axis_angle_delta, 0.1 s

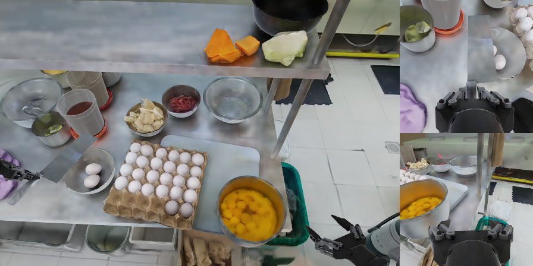R 298 -444 146, 76 34 -56, 38 -92 -3, 89. L 402 448 117, 25 -29 -92, -43 -89 17, 26. Camera 58 -122 882, 58 4 -81, 6 -100 0

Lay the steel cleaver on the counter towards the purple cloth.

right position: 0.0 0.0 0.0; rotation: -0.55 0.83 -0.07 0.1; gripper: 8.9
left position: -0.6 6.0 -1.2; rotation: -0.17 -0.39 0.90 1.9; gripper: 0.0
